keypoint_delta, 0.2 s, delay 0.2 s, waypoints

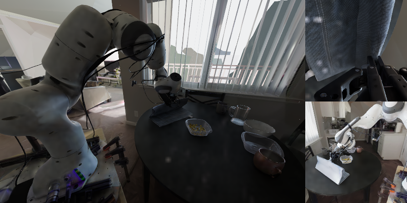R 173 365 838, 10 76 64, -48 -53 70, 9. Camera 530, 0 40 92, 100 -1 0

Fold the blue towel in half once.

R532538443490492513499499500
